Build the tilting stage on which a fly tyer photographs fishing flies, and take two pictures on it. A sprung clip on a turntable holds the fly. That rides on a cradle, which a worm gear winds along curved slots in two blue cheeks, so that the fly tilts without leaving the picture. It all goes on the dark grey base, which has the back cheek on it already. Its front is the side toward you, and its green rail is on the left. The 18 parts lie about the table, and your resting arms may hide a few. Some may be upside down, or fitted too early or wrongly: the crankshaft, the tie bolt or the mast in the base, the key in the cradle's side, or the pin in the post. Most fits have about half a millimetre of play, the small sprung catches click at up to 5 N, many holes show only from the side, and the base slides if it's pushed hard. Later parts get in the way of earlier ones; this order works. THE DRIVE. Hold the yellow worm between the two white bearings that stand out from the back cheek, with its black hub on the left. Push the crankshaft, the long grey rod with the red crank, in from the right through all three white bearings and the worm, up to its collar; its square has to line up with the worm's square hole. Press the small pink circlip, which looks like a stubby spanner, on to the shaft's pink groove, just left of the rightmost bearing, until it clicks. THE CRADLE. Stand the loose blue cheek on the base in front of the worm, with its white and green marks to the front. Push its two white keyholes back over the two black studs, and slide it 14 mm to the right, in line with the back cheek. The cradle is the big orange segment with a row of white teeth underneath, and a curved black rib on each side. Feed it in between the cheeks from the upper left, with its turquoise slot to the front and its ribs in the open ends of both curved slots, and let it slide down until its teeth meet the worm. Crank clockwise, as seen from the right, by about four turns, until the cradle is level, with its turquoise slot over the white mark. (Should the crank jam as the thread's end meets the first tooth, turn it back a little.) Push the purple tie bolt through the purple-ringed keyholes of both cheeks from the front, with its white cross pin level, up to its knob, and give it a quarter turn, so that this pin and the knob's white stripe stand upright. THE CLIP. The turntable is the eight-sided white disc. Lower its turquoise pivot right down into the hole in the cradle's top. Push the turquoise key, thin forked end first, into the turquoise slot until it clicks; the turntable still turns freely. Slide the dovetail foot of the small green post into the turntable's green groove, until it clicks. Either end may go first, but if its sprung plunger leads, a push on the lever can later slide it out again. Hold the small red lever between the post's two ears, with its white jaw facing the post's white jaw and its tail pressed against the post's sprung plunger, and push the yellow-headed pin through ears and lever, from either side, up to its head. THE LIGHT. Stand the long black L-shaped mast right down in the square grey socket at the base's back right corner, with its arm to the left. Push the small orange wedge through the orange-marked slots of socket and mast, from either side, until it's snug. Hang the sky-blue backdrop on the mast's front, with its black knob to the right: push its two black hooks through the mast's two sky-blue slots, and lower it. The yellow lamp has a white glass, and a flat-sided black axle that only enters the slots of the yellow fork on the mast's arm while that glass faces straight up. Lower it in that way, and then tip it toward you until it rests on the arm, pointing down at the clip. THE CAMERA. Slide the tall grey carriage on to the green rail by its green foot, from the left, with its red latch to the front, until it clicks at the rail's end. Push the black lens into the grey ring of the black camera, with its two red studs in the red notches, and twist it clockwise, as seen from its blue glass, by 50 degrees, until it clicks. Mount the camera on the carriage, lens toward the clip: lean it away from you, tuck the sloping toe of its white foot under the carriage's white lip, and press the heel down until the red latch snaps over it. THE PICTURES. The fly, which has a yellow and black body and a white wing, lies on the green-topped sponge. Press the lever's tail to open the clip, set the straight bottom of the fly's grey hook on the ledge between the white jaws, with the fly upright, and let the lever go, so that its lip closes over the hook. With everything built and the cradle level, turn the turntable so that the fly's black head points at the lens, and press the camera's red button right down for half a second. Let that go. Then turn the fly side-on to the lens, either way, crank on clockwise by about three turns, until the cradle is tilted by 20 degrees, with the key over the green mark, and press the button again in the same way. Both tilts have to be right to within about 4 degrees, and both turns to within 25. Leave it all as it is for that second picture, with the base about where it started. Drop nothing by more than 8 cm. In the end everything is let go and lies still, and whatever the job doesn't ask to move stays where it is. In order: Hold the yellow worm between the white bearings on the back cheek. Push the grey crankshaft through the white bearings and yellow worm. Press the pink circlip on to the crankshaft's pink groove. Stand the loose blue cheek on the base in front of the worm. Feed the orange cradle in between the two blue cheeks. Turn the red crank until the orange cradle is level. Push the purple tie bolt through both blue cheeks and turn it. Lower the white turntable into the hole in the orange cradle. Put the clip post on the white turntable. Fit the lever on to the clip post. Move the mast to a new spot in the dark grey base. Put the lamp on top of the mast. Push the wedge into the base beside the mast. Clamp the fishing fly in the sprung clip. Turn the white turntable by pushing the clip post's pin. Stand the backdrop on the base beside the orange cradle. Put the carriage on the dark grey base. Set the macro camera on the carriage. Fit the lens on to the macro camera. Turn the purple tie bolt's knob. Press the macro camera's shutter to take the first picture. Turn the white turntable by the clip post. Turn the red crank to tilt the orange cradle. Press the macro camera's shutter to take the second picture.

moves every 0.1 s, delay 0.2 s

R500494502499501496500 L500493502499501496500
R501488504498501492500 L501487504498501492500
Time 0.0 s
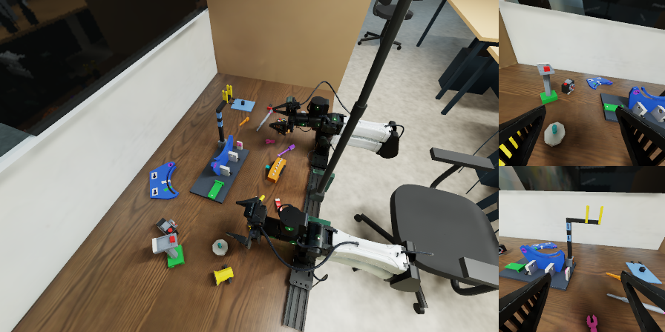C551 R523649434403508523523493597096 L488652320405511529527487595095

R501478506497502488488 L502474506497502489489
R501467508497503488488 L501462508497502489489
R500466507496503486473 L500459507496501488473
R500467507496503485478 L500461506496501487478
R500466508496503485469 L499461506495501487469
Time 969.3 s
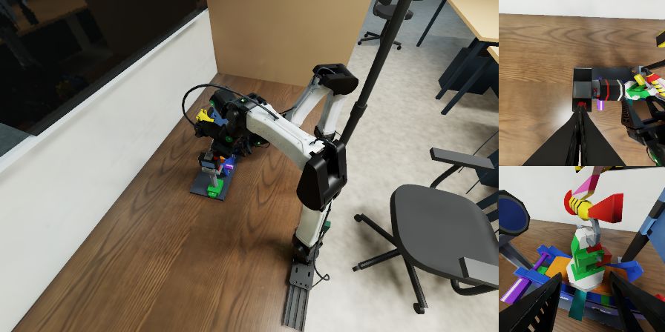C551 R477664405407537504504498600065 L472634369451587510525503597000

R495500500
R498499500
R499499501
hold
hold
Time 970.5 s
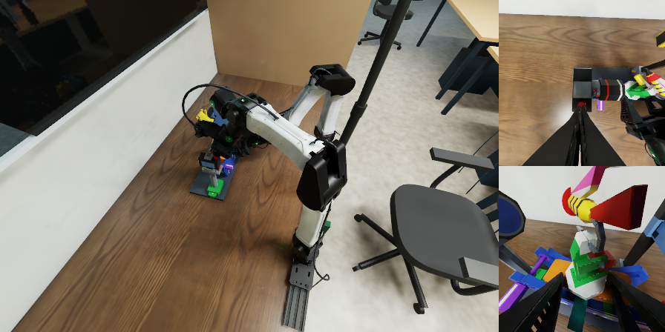C551 R475665405407537504503498600061 L472634369451587510525503597000

R500499500500500500495
R500499500500500500495
R500499499500500500495
R500499499500500500495
R500499499500500500495
R500499499500500500508
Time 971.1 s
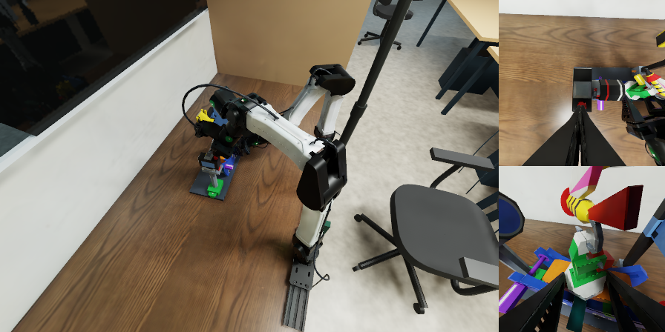C551 R475665405407537504504498600056 L472634369451587510525503597000

hold
hold
hold
R500500499500504500500
R500500498500508500500
R500500499500514500500
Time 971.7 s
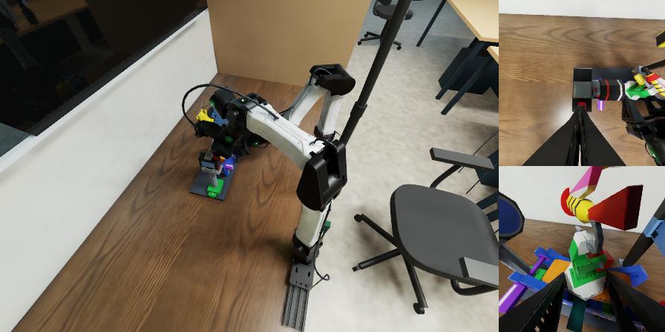C551 R475665405407537504504498600056 L472634369451587510525503597000

R500501499499518501500
R500501500498521501500
R500501500498523501500
R499501501498524502500
R499501501498524502500
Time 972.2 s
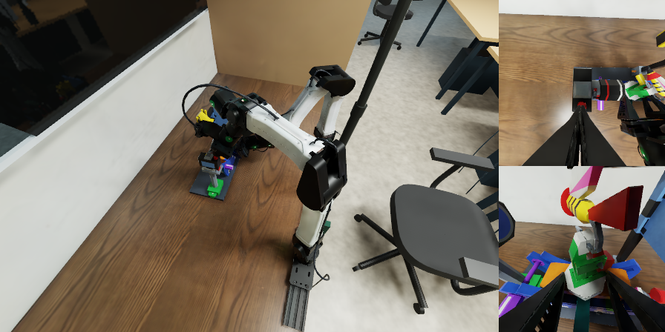C551 R475665405411538524524496597056 L472634369451587510525503597000

R500501501498523502500
R500501501498521503500
R500501500498517504500
R500501500499514504500
R500501500499510503514
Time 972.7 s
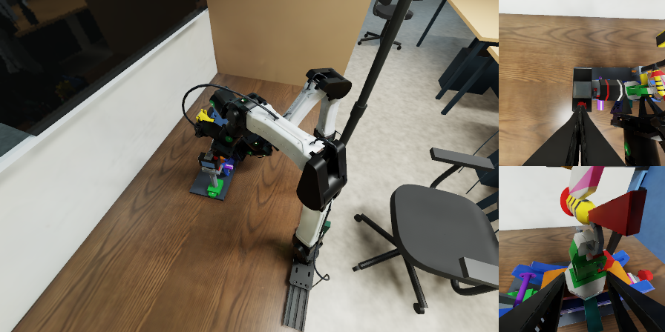C551 R474665406420538546548496587056 L472634369451587510525503597000

R500501500499507503500
R501502500499504502496
R503507500500503500495
R503508500501502500495
R503507499
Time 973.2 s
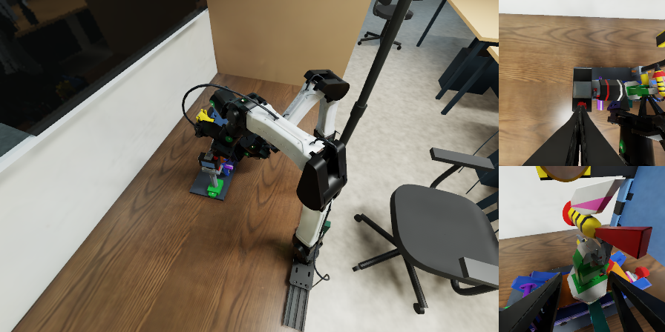C551 R473663406422537551554499584061 L472634369451587510525503597000

R503506500
R502505499
R502504500
R502504500
R502503500
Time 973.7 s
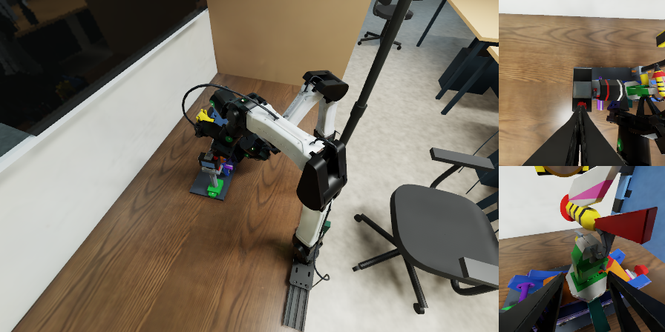C551 R474664406423536553556498583060 L472634369451587510525503597000

R502504500
R502503500
R501503500
R501503500
R505501498
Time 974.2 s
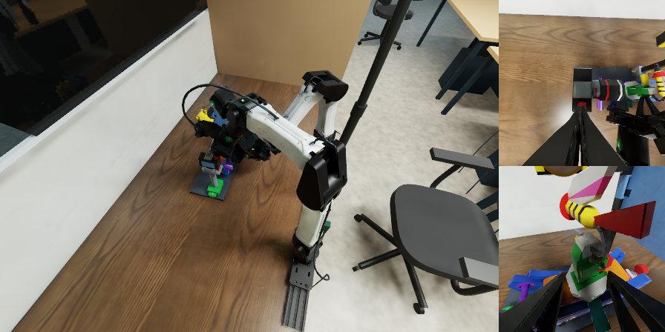C551 R474664406423536553556499583060 L472634369451587510525503597000

R508500496
R511497493
R512495491
R511493491
R508492494
R507491497
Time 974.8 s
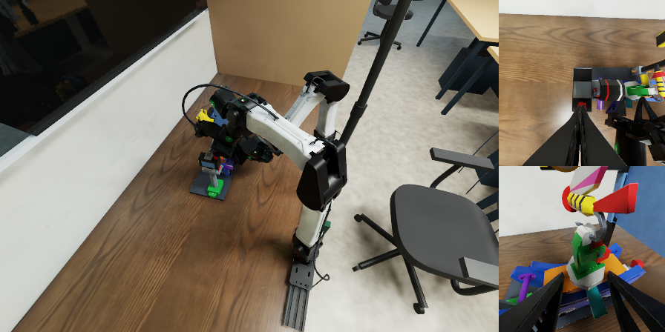C551 R477665403423536553556497583059 L472634369451587510525503597000

R508490497
R509489497
R509488497
R507488499
R504487501498502502500
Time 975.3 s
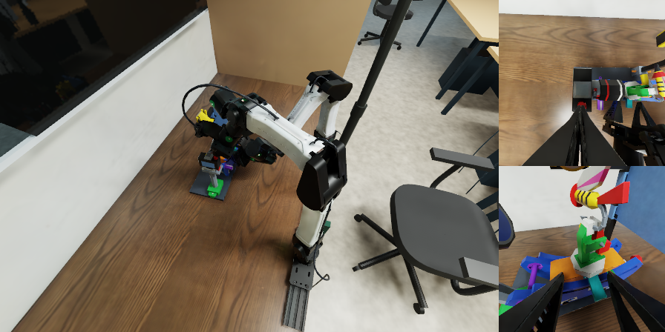C551 R480665401423538552554496584059 L472634369451587510525503597000

R502486503498502503500
R500485502498502504500
R499485501498501504500
R499485501498501504500
R499486502499501503500
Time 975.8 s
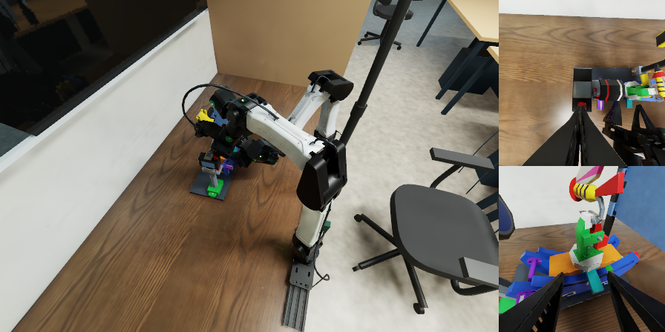C551 R481665401424538552555495584059 L472634369451587510525503597000

R499490502
R499495501
R498497501
R498497500
R498497500
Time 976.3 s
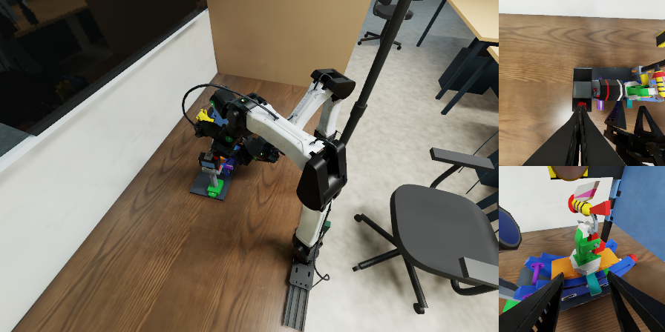C551 R481663401423537552555497583059 L472634369451587510525503597000

R498497500
R499498500
hold
hold
hold
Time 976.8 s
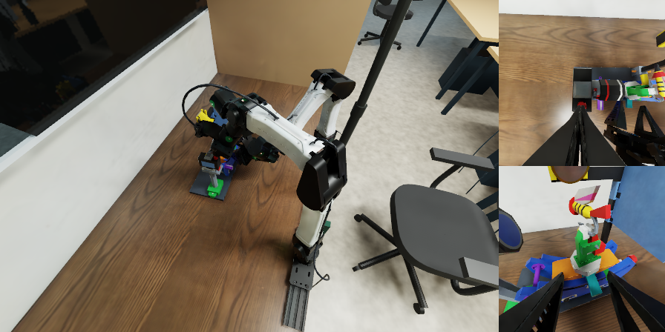C551 R481662401423537552555498583059 L472634369451587510525503597000

R511498504497502499500 L500497500
R523497508494503497500 L500494499
R532493512488506498500 L500491499
R536494514484508499500 L499490501
R531500511484508499500 L498492501
R530504513481509499500 L498496501
R531506515479509497500 L499499501
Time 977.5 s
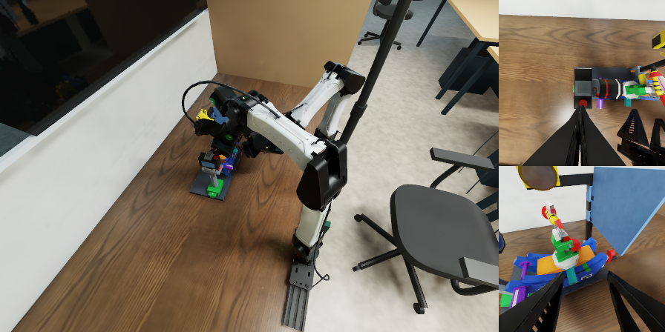C551 R493657408431546556562499578059 L473631369451586511525502597000

R522506511481507498500 L499501501
R519506514480509498500 L499501501
R521511520480510494500 L498501501
R520509524477511494500 L498501501
R516506523475512496500 L498501501
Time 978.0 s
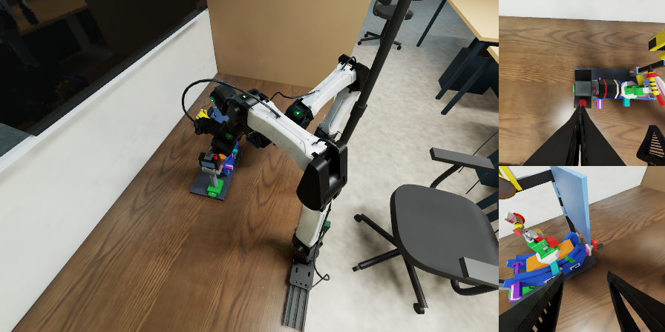C551 R504656415440560553571510570059 L473630369451586511525502597000

R510508522474511495500 L499503501
R506509520474510494500 L499503501
R502510519474509493500 L499504501
R499511518474508493500 L499503501
R494512517474507494500
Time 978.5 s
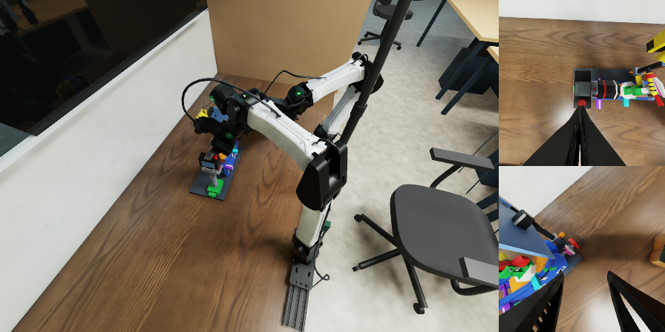C551 R510656429454576545584522549059 L472630369451586511525502597000

R491514517474506493500
R487518515474505492500
R484519514474505492500
R480519513474505493500
R477519513474505494500
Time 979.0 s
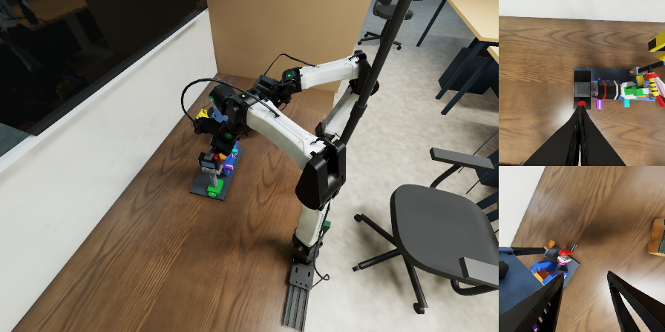C551 R507657442465589528592529526059 L472631369451587511525502597000

R474520511473505495500
R473521510473506496500
R470521508473506496500
R468521506472507496500
R466522504472508496500
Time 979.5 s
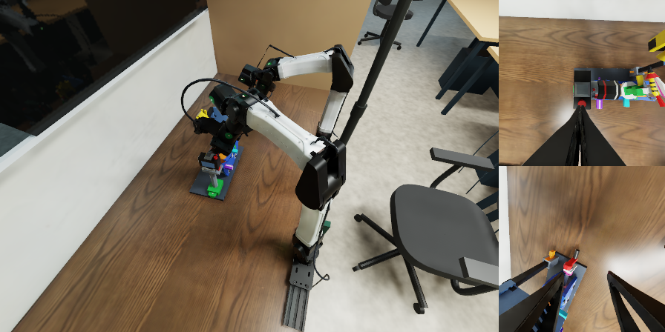C551 R497661451473596505596526506059 L472631369451587511525502597000

R465523502472510497500
R464524497472510497500
R463524494471511497500
R463525488471510496500
R462526483471510496500
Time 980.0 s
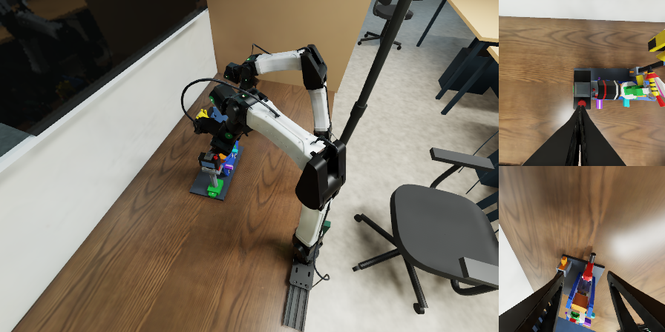C551 R483667455477595481597521488059 L472631369451587511525502597000

R463526476471510496500
R466525472472510496500
R477521474476508496500
R482519471479506496500
R485517469481504496500
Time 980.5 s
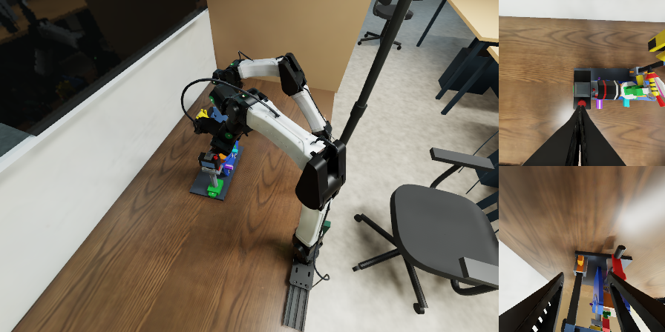C551 R469674451476588459595512471059 L472631369451587511525502597000

R486517469483503496500
R489518471484503495500
R492517477486502496500
R494516479488502496500
R495516481489501496500
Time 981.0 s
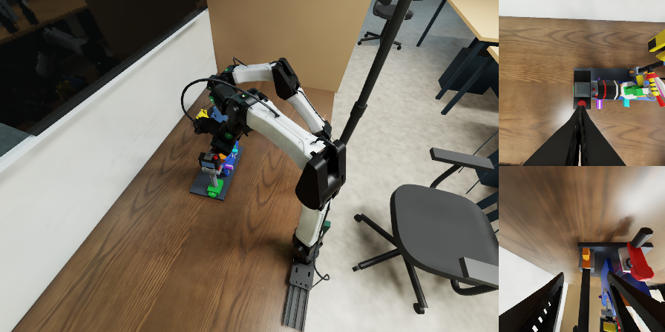C551 R464675444475582449594507466059 L472631369451587511525502597000

R495516480489501496500
R495517480490501497500
R496517480490501497500
R497518481490500496500
R500518483490500496500
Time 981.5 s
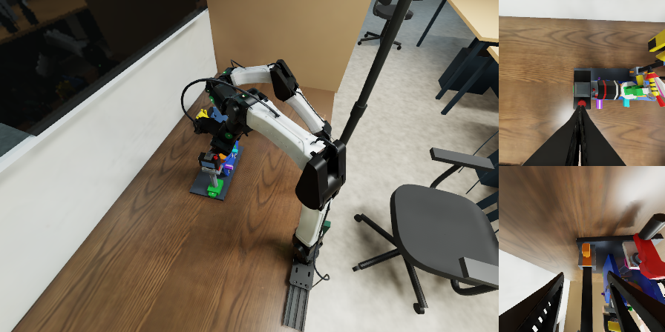C551 R462675441475580445593504464059 L472631369451587511525502597000

R500519486491500496500
R501517488492500496500
R501517488493499496500
R501517489493499496500
R500517489493499497500
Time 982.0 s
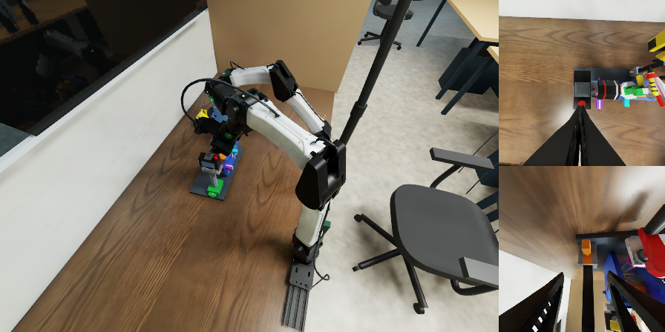C551 R462676440475579444593503463059 L472631369451587511525502597000

R500513491495499498500
R501506493496500499500
R501502496
R501502498
R502503499
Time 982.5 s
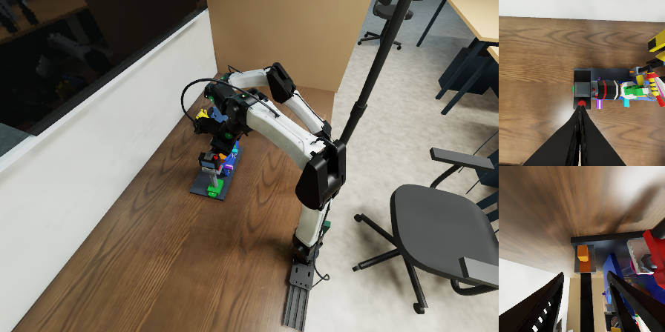C551 R462679437477576439593499463059 L472631369451587511525502597000

R502502500
R501502501
hold
hold
hold
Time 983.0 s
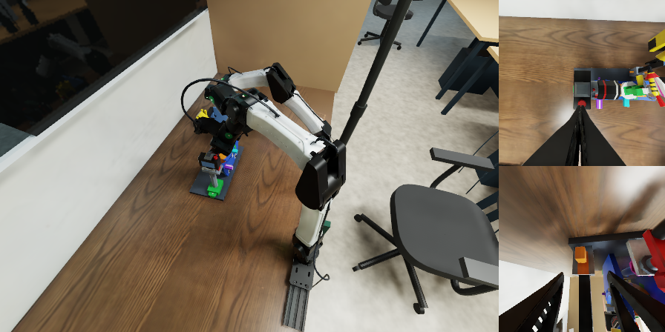C551 R462680437478575438593498463059 L472631369451587511525502597000

R499504497501500500493
R498508495501500500493
R499510493
R499509493
R499508495
R500508495
R500507496
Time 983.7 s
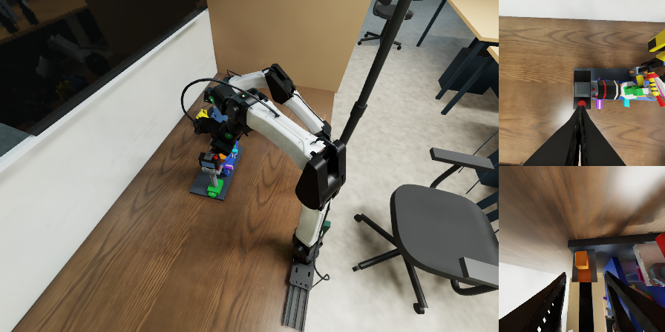C551 R461683434477575439593499464053 L472631369451587511525502597000

R500508496501500498491
R499508496501500498491
R500508497
R501508499501500498475
R501507500501500498475
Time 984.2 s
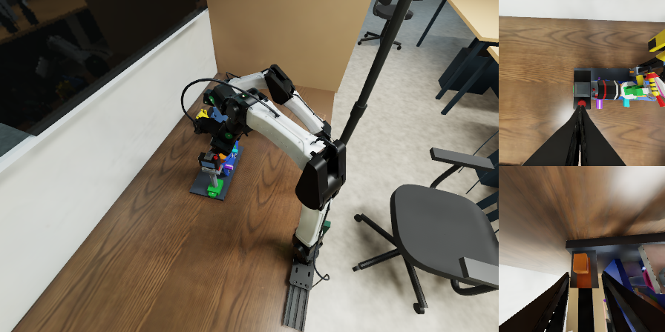C551 R460684432477575438593499464045 L472631369451587511525502597000

R502507501501500498486
R502507501501500498486
R502507501501500498486
R502506501
R502506501
R501506501
R501506501
R501506501
R501506501
R501506501
R501506501
R501506501
R501506501
R501506501
R501506501
R501506501
R502504500
R503502500500500500490
R504501499
R507501499500501500490
R509501498
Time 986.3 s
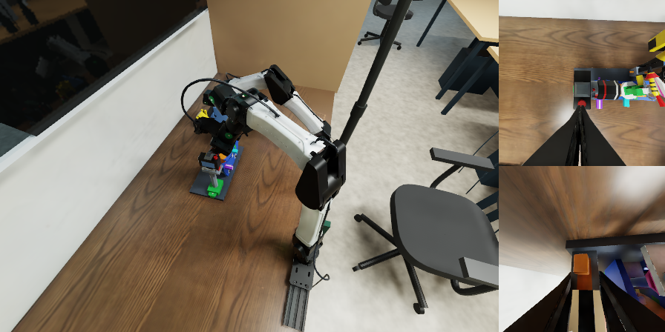C551 R460684432477575438593499464035 L472631369451587511525502597000

R512501497
R514501497501502497490
R516501496501502497490
R516501496502502497490
R516501496502501497490
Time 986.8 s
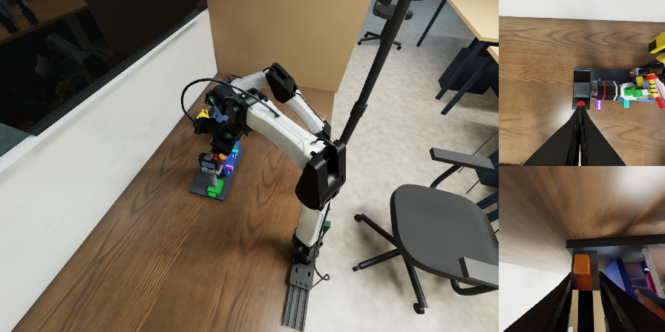C551 R462684432474574438592501462035 L472631369451587511525502597000

R515501497502500497490
R515501497502500497490
R517501496502500497490
R517501496502500497490
R514501497502499497490
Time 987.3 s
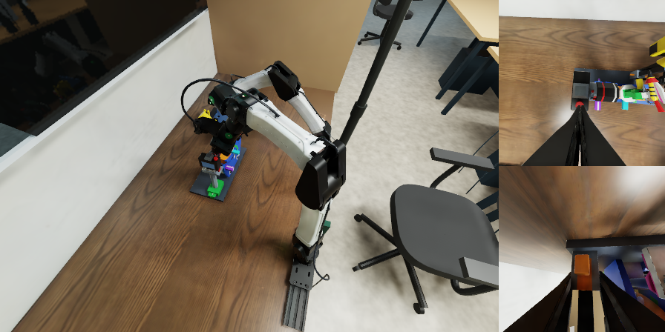C551 R464684432472574438591501459035 L472631369451587511525502597000

R512501497502499497490
R511501497502499497490
R511501497502499497490
R511501497502499497490
R511501497502498497490
R511501497502498497490
R511501497502498497490
R511501497502499497490
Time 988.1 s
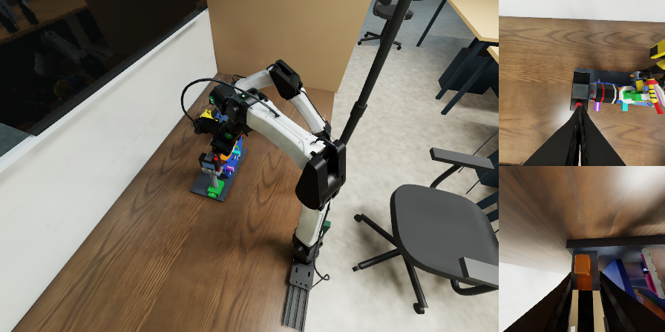C551 R465684432471574439591501459035 L472631369451587511525502597000

R510501498502499498490
R510501498502498498490
R509501498502498498490
R508501498502498498490
R508501498502498498490
R509501498502498498490
R509501498502498498490
R508501498502498498490
R508501498502498498490
R508501498502498498490
R508501498502498498490
R508501498502498498490
R507501498
R506501498501499498490
R504501499
R503501499501499499490
R502501500500500499490
R501500500
R501501500500500500516
R501500500500500500516
